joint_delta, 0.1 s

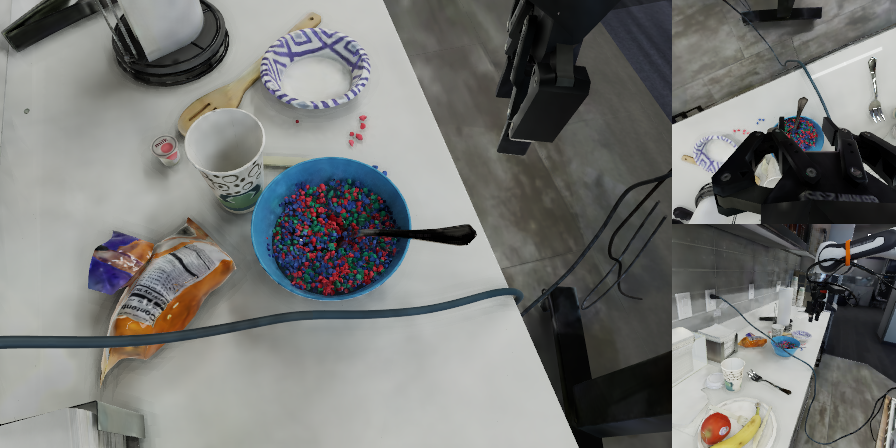R joints -1 -2 -9 -112 3 107 -7, 531 -86 244, -4 5 -100, 10 99 5, 55. Camera 655 169 539, 2 -46 -89, -100 -6 1

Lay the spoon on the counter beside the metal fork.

R518534519490482627577493
